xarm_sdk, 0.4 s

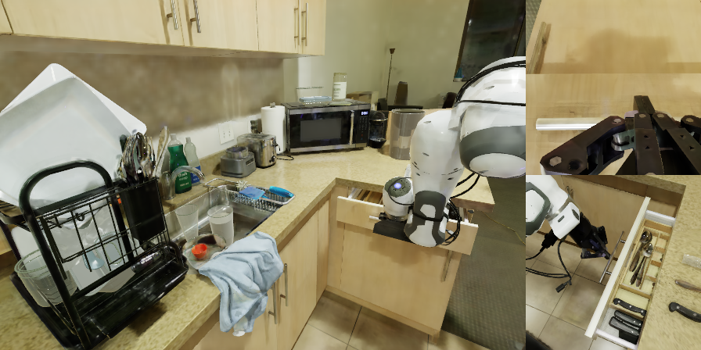R 520 -311 -97, 8 -63 -77, 99 12 0, 0. Camera 324 675 498, 63 -69 -37, -75 -66 -6
arm.set_servo_cartesian([520.3, -311.3, -96.5, -179.8, 39.4, 97.1])
arm.set_gripper_position(3)

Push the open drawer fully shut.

arm.set_servo_cartesian([526.6, -354.0, -98.3, -179.3, 40.1, 98.0])
arm.set_gripper_position(0)
